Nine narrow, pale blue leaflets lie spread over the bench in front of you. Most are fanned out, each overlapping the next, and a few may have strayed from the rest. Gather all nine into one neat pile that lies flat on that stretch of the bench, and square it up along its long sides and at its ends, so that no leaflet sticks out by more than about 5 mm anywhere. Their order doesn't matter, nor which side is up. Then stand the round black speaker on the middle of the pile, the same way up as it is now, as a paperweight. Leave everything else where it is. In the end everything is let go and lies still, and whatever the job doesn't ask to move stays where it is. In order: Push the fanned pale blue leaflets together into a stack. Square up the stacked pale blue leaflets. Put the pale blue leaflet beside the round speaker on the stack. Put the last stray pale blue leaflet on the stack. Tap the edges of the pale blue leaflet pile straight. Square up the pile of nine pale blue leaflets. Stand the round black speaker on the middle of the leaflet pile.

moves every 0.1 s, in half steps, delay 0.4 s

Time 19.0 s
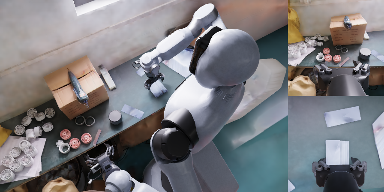C559 R522817458515598515582479553090e584706482 L444781347456558568585501553090e553732248

R504498496496500503491
R498494495499498502476
R502494496500500500480
R501496498500500500468
R500496500500500500477
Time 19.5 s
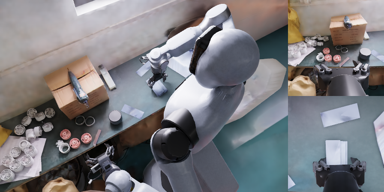C559 R523818459505600508584492554083e598706482 L444781347456558568585501553090e553732248

R501498498500500500486
R503500499500500500495e508508497
R503500499500498500521e508510497
R504502497500498500521
R501490498500500500535
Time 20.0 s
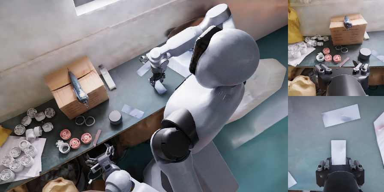C559 R523817459505600508584492554050e598706482 L444781347456558568585501553090e553732248

R501480498500500500524
R496456498500500500514
R496438496
R492456498e513496500
R496486500e510508498
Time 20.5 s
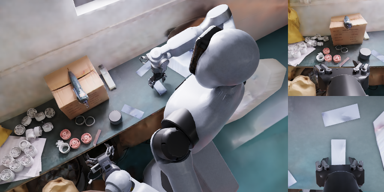C559 R524816459505600508583492554081e599707482 L444781347456558568585501553090e553732248

hold
hold
hold
hold
hold
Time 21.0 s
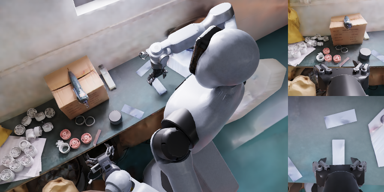C559 R523807458505600508584492554089e600705482 L444781347456558568585501553090e553732248

hold
hold
R484502474500492500500
R469504449498482499500
R462504437498480499500
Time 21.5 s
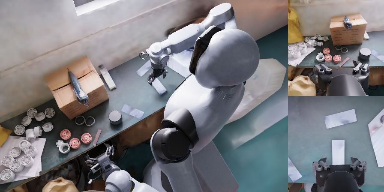C559 R523807458505600508584492554089e599705482 L444781347456558568585501553090e553732248

R465506440499480497500
R464506437498480499500
R464508442498480499500
R466508443499480497500
R462506441499480497500
R464506442499482497500
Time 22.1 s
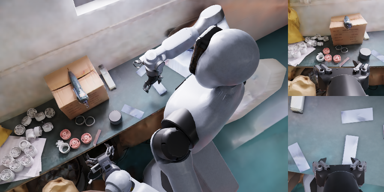C559 R514808444504600507573492568089e586708481 L444781347456558568585501553090e553732248

R466508443499482497500
R464508442499480497500
R466506447499482497500e434496480
R480504468500490500500e457486488
R482502478500492500500
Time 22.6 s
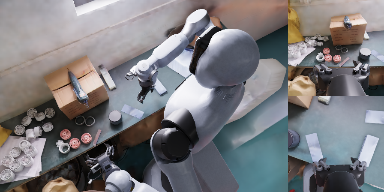C559 R506809430505600508561491579089e572711479 L444781347456558568585501553090e553732248

R481504475500492500500
R480504472500492500500
R486504479501492498500
R490502484499494497500e473490491
R491502487498496499500e479486494
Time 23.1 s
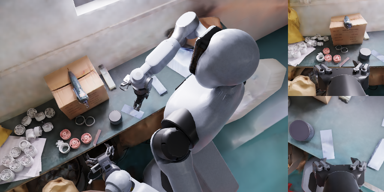C559 R499810419504600508550491586089e558711475 L444781347456558568585501553090e553732248

R490502493
R492502489500496500500
R492502489
R492502489500496500500
R493502492
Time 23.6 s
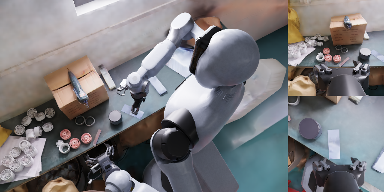C559 R496811415505600507545491589089e553711472 L444781347456558568585501553090e553732248

R496502496
hold
hold
hold
hold
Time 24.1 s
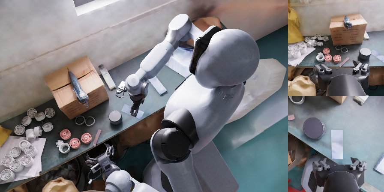C559 R495811413505600507543491590089e550711471 L444781347456558568585501553090e553732248

hold
R492508503
R483518507
R468534515
R458544522
R465544521
R474542516
R487530507
R497518505e504522496
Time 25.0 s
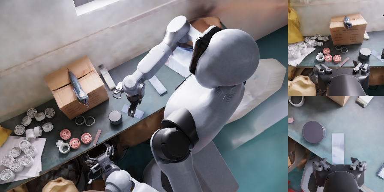C559 R490816415504600507542492590089e548713469 L444781347456558568585501553090e553732248

R499504502500500500492e507516499
R502498501500500500492
R499494502500500500476
R502492501500500500480
R503494504501500498462
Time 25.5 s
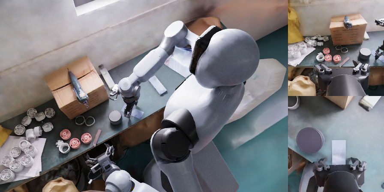C559 R485823417505600508543491590089e546717467 L444781347456558568585501553090e553732248

R504496502501500498471
R503498504500500500482
R503500504500500500490
R501496503500500500490
R501494503500500500490
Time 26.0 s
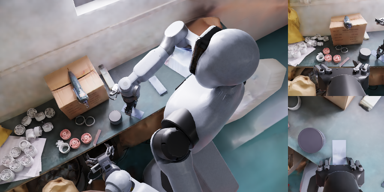C559 R485822417505600507543492590053e547718467 L444781347456558568585501553090e553732248

R503484504500502500490
R505474503
R513454513502512501490
R523440525501520503490
R519446525501516503490
R518460518501512503490
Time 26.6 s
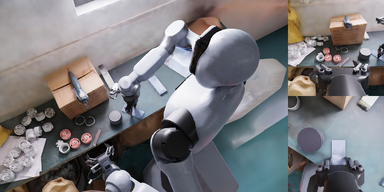C559 R486820417505600507543491590049e548716468 L444781347456558568585501553090e553732248

R510478507499506502490
R504492502
hold
hold
hold
